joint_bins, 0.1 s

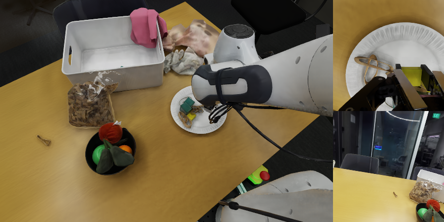R joints -21 -18 -11 -158 -4 141 -46, 323 -192 73, 1 2 -100, -31 95 1, 30. Camera 127 204 763, 37 -32 -87, -66 -75 0

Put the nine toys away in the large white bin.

131 130 130 135 130 125 131 1
